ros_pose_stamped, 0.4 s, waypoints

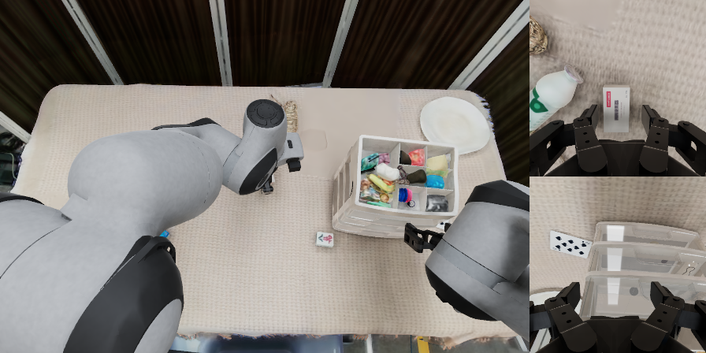R 423 -336 161, 56 5 -83, -10 99 -1, 78. L 554 38 24, 0 0 -100, -96 -27 0, 50. Camera 234 18 853, 37 2 -93, 9 -100 2
right_pose: {position: {x: 0.4225, y: -0.3362, z: 0.1611}, orientation: {x: -0.051, y: 0.955, z: 0.010, w: 0.292}}
right_gripper: {position: 0.0780}
left_pose: {position: {x: 0.5536, y: 0.0375, z: 0.0244}, orientation: {x: 0.797, y: -0.604, z: -0.002, w: 0.001}}
left_gripper: {position: 0.0501}

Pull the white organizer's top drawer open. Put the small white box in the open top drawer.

right_pose: {position: {x: 0.4278, y: -0.3368, z: 0.1502}, orientation: {x: -0.048, y: 0.957, z: 0.013, w: 0.284}}
left_pose: {position: {x: 0.5593, y: 0.0343, z: 0.0177}, orientation: {x: 0.801, y: -0.598, z: -0.001, w: -0.001}}
left_gripper: {position: 0.0500}
